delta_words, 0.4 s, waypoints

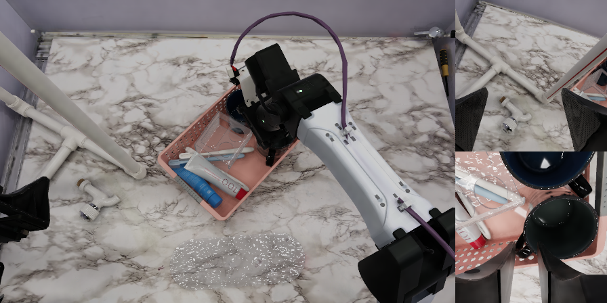R 80 639 268, -21 93 29, 82 0 58, 26. L -333 483 115, -4 19 98, 96 -27 9, 86. Camera 756, 0 94 34, 100 0 0

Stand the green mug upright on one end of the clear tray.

R left 6 down 16 away 8 tipaway 1 tipleft 1 close 1 L right 0 tipaway 0
